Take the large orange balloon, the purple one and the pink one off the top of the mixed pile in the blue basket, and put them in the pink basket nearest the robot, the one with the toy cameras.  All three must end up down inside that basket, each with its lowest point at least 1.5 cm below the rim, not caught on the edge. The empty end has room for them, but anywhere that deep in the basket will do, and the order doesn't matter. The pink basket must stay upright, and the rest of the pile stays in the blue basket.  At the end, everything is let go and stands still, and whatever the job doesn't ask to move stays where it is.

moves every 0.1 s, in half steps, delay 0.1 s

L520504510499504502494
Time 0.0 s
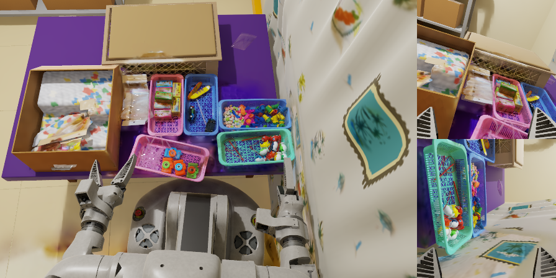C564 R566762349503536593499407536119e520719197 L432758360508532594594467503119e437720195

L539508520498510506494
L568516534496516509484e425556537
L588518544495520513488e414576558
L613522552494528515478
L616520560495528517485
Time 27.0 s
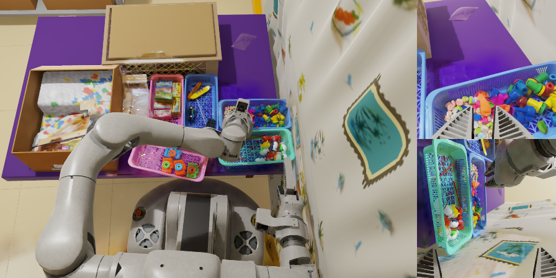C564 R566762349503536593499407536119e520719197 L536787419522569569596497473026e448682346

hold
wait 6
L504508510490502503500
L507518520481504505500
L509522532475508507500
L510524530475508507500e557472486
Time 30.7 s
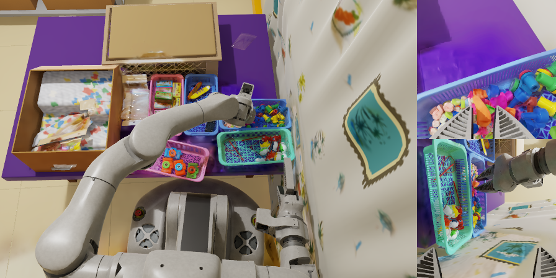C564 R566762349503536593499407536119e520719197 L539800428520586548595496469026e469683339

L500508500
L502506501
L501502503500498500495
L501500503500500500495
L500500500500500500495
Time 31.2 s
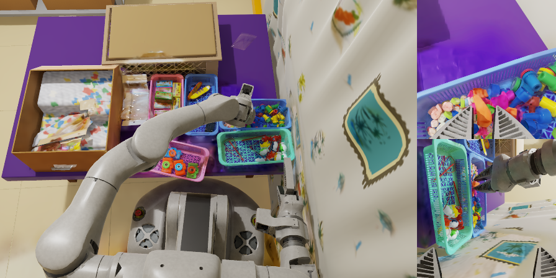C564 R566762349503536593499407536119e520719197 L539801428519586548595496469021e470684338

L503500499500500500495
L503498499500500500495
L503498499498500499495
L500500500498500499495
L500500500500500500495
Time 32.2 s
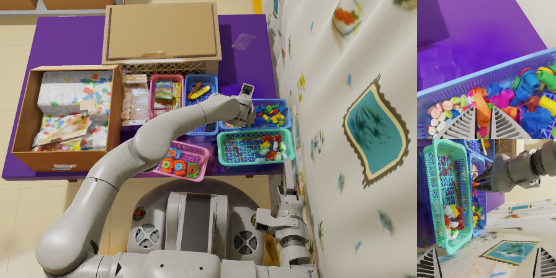C564 R566762349503536593499407536119e520719197 L539801427519586547595496469017e470683338

hold
L499488502
L499478502
L500462496505500498500
L497452492508500497500
L491444479516502493500
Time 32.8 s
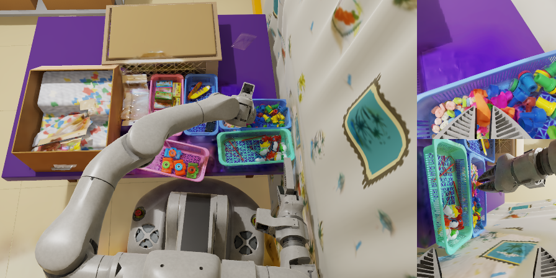C564 R566762349503536593499407536119e520719197 L539796426520585549595496469017e464680341

L486438471525500491500
L486456471523500492500
L489478480515500495500
L493488491510500497500
L497490492508500497500
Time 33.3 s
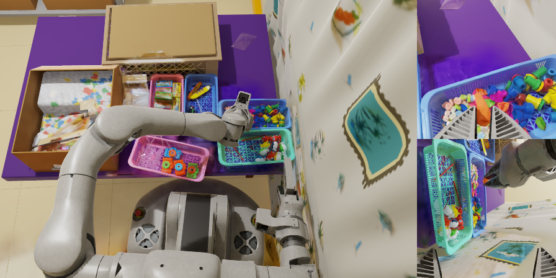C564 R566762349503536593499407536119e520719197 L537787420524575561595496469017e450676346

L497490492507500499500e503478499
L495492491507502499500e510472497
L506482491508502497500
L506486491506502496500
L501494496
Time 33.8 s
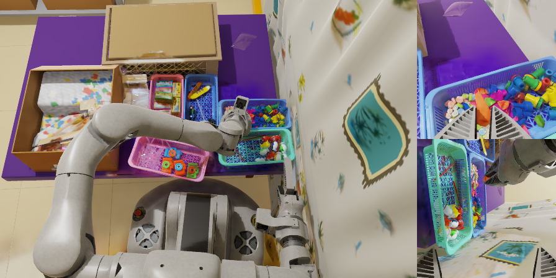C564 R566762349503536593499407536119e520719197 L536786417525572565595496468017e449673346

L499496502e508488497
L501496503e510488497
L507492499
L506496496
hold
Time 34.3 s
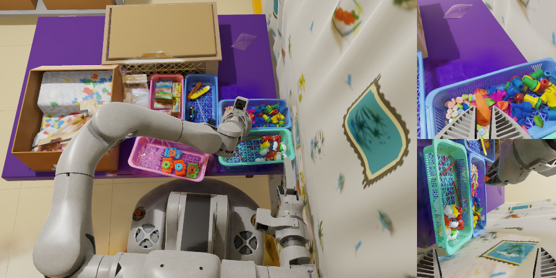C564 R566762349503536593499407536119e520719197 L536785418525571565595496468017e450672345

hold
hold
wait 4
L480502492
L460502482
L426500470499500502500
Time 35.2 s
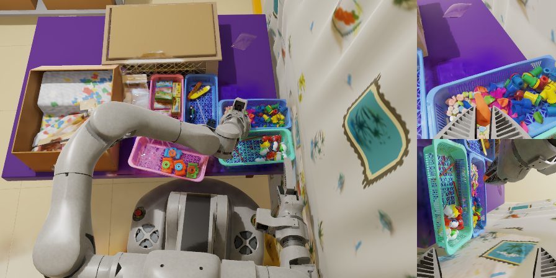C564 R566762349503536593499407536119e520719197 L533786415526571565594496467017e445670346

L405500464497502501500e435458502
L384500455e420452496
L381490454498500499500
L378492449
L378494449498498499500
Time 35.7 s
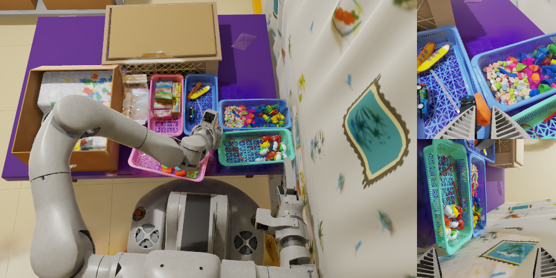C564 R566762349503536593499407536119e520719197 L505787402526573563594497465017e427663344

L376494448498494499500
L378492451500490500500
L378494451501488498500e424482469
L378496449501488498500e421486462
L392502457501490498500
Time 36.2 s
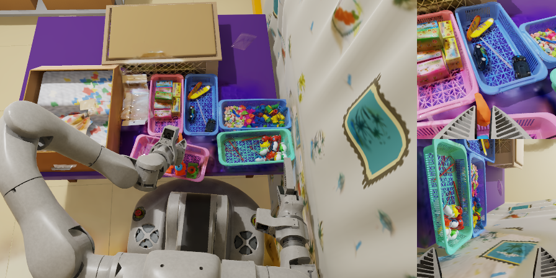C564 R566762349503536593499407536119e520719197 L474789388522574563595497470017e407661339

L400514460501490498500
L434536476498492499500
L468552489496496499500e463548485
L484554496e471552491
L480556490495498502500
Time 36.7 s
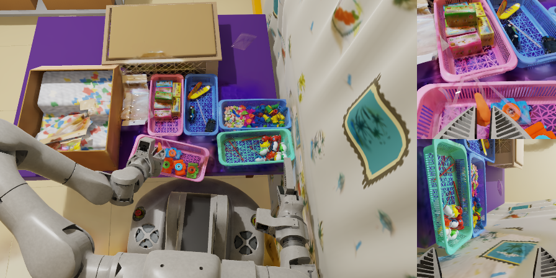C564 R566762349503536593499407536119e520719197 L460797382520574564597496475017e395665333

L490536494
L494520498e484520491
L498508499497500501514e479514487
L491510496497500501514
L490506498499500502509
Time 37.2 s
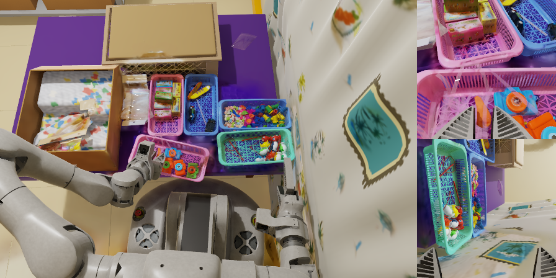C564 R566762349503536593499407536119e520719197 L460801382520575562597495475028e392671332

L494506500
L494504500
L494504500
L494504498
L496502500
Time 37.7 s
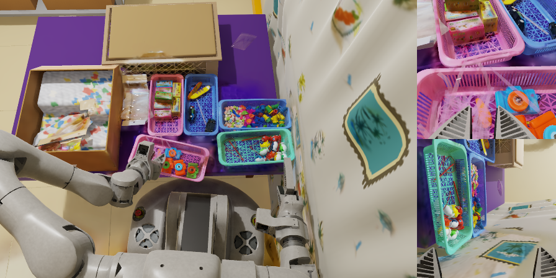C564 R566762349503536593499407536119e520719197 L459802381520576562597495474029e392671331

L496502499
hold
L500482500
L502462501503498499500
L517434511505500498500
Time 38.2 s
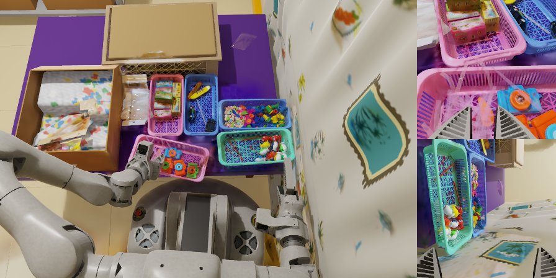C564 R566762349503536593499407536119e520719197 L459799381519576562597496475029e392669331

L532418517508502497500e476470475
L569436538508508497500e506482502
L596466550505514498500
L607494550503518499500
L614500550503518499500
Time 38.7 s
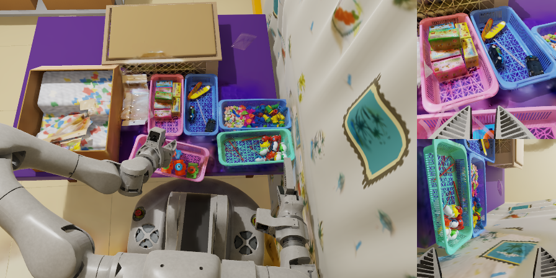C564 R566762349503536593499407536119e520719197 L476786391526571565594496467029e396665333

L614504550503518499500
L615504551503518499500
L615502553508518497500
L616500553511516494500
L617502552511516494500
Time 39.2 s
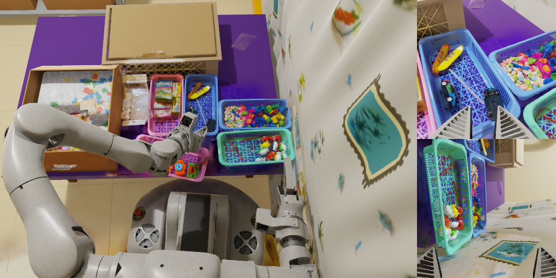C564 R566762349503536593499407536119e520719197 L503786406536567565589496454029e415667343

L619500552514516493500
L603500544512514492500
L589500536509512493500
L567496527507508494500
L551496518506506496500e522524505
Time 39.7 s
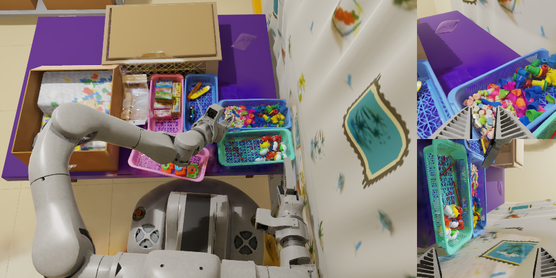C564 R566762349503536593499407536119e520719197 L525786417546559566584497445029e428673346

L529496508e506518500
L512502498
L507498499
L506494500
L506494500
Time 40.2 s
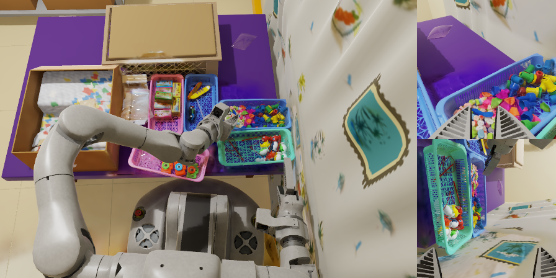C564 R566762349503536593499407536119e520719197 L528786418547558566583497444029e430676347

L507496499
L506496500
L504498500
L503498499
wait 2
L513504510499496497500
L527510519499492497500
L538520528497488497500
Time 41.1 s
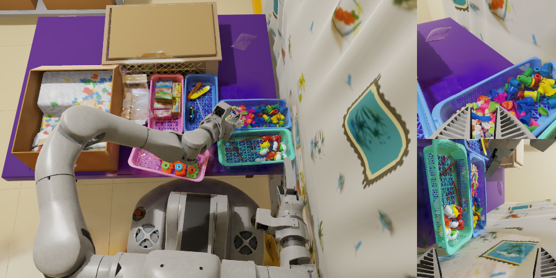C564 R566762349503536593499407536119e520719197 L531786420547557567584496446029e434678347

L547526534495484496500
L549528535496484494500
L543530528497486497500
L535528521496488499500
L522518511496494499500
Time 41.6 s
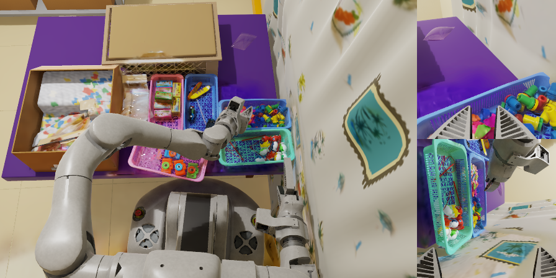C564 R566762349503536593499407536119e520719197 L543790429541556572589491456029e446686346

L512522507498496499500
L508524507
L510524506498496499500
L509520506
L507518503
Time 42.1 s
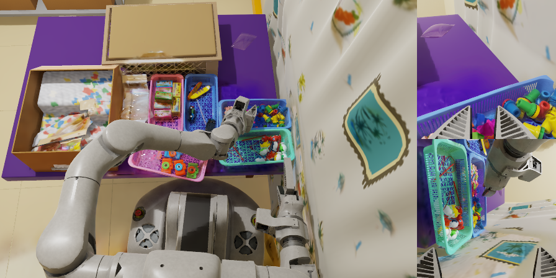C564 R566762349503536593499407536119e520719197 L546794431540556573590490458029e452690344

L504516501
L500516500
L497518501
L497520501
L498516499
